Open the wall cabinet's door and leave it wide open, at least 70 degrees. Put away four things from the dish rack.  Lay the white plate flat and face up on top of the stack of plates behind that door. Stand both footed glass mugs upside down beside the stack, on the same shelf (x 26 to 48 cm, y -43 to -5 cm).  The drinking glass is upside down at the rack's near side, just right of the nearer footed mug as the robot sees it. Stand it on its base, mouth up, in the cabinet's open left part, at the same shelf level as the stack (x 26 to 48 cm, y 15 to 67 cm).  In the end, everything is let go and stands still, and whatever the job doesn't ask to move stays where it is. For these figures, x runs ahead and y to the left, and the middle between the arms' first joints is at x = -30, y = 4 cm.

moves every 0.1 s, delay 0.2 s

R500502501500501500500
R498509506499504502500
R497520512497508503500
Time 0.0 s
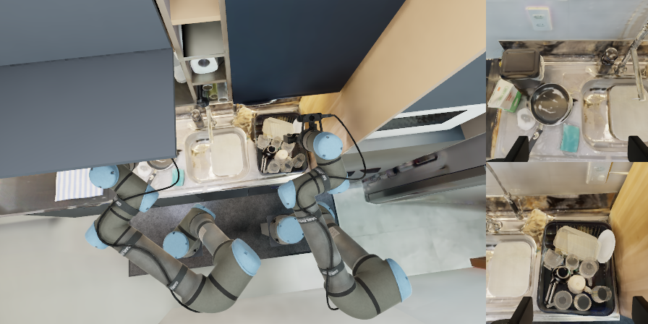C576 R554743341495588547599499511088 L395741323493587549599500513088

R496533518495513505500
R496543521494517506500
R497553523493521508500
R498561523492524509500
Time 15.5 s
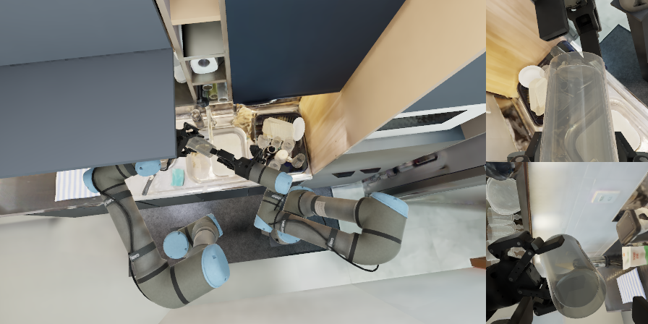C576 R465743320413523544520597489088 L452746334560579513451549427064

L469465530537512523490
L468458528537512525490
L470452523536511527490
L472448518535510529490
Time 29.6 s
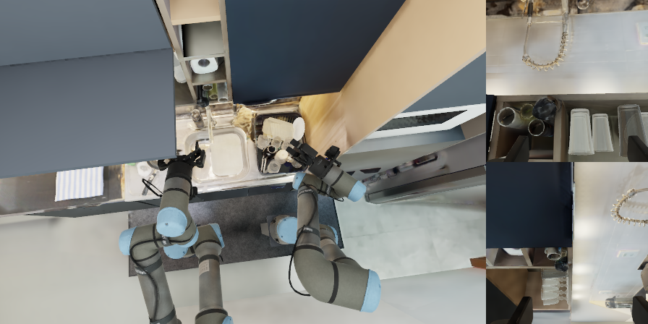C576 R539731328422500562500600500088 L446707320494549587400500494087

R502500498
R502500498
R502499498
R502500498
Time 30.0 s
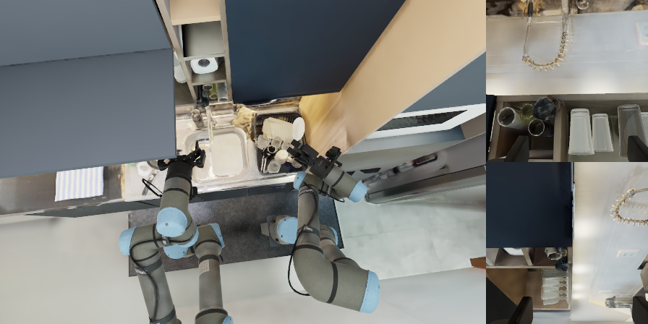C576 R539731327422500562500600500088 L446707320494549587400500494087

hold
hold
hold
hold
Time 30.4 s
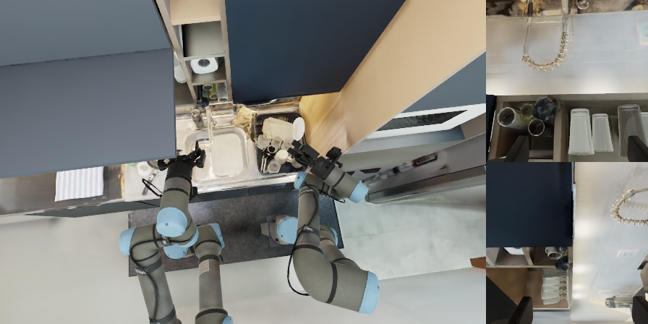C576 R540730326422500562500600500088 L446707320494549587400500494087

R499486498505500499500
R495447489516501496500
R489393468533502493500
R481345431547503492500
R485390443534502495500
R481382409538502496500
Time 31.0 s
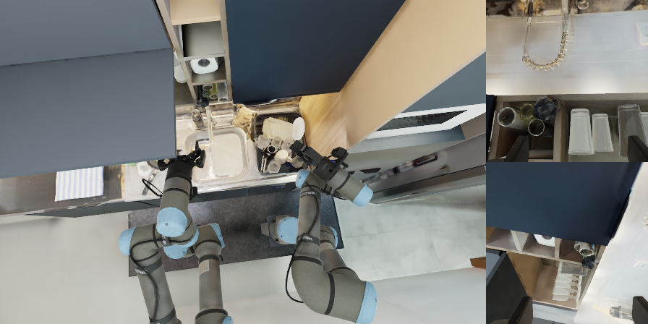C576 R537705319422488562506596526088 L446707320494549587400500494087

R478370363547502497500
R480387375542502497500
R483414359538500499500
R486429338539499501500
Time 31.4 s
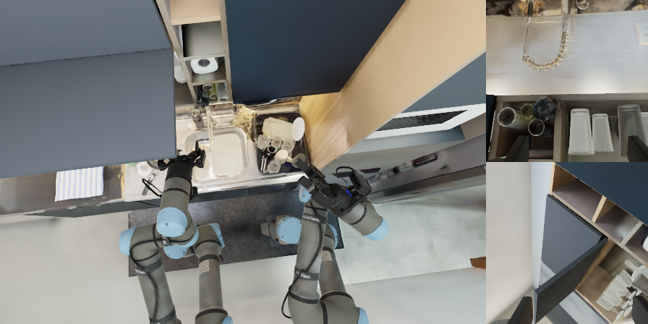C576 R529652273423457547513562578088 L446707320494549587400500494087

R488440357534499501500
R494470388525499502500
R497485423516499501500
R498488435514499501500
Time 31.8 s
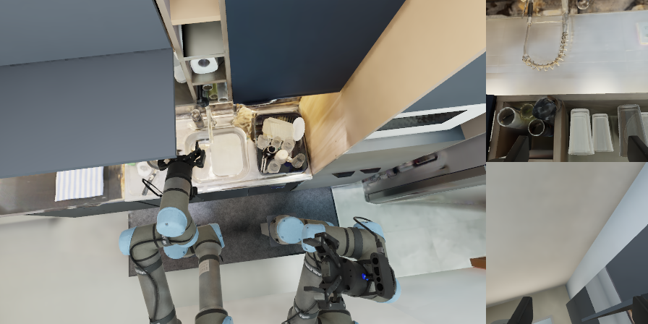C576 R525634231423443528512531594088 L446707320494549587400500494087

R500498485503500500500
hold
hold
hold
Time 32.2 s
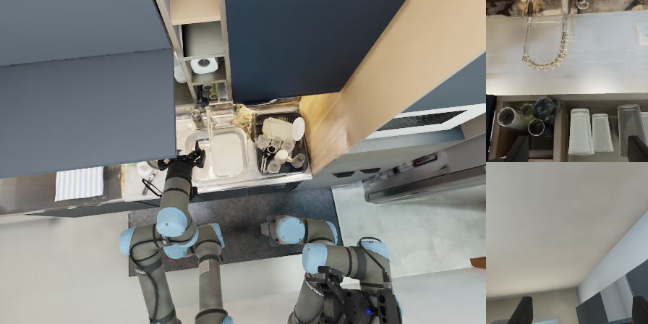C576 R525631213423439520511518598088 L446707320494549587400500494087

hold
R503498504499499501500
R511494517497498504500
R522489539492496509500
R532486564487495514500
R538487586483494517500
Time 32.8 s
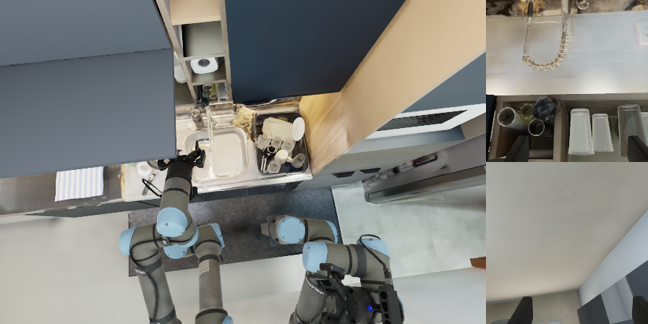C576 R528629218426436520508522597088 L446707320494549587400500494087

R539493607479494519500
R535505626475494520500
R527520642471496520500
R515539651469498518500
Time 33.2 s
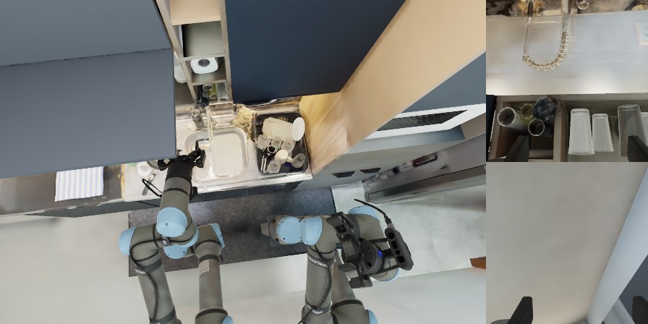C576 R541626249438428530494543590088 L446707320494549587400500494087

R506530598480499510500
R495544597478500508500
R488562609474502508500
R486557594477501506500
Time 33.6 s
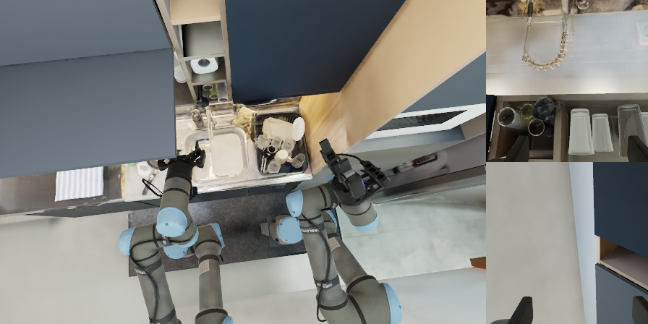C576 R546637295451431553481567571088 L446707320494549587400500494087

R480565585478503503500
R472583585476504501500
R474574574479504500500
R474575559481505498500
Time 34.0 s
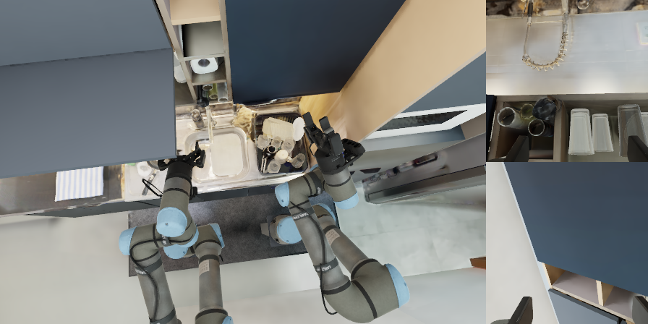C576 R538665335458450576478587544088 L446707320494549587400500494087

R470586555479506495500
R459616563474507492500
R466605545478507490500
R472592530482506490500
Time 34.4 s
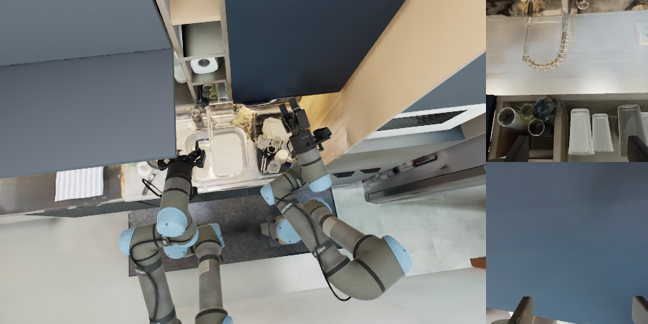C576 R529692354461471588483596524088 L446707320494549587400500494087

R479575520486506490500
R485555511490504492500
R491533506495503495500
R496514502498501498500
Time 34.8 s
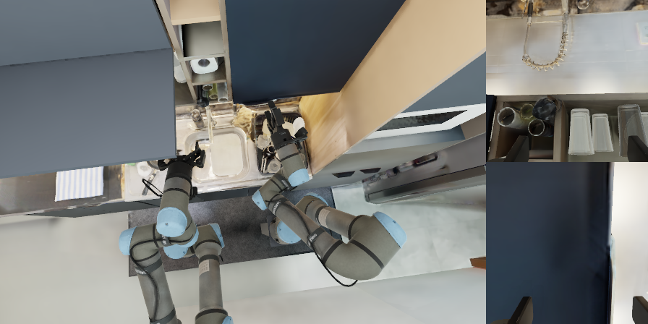C576 R519727366467498594498600502088 L446707320494549587400500494087

R499504501
hold
hold
hold
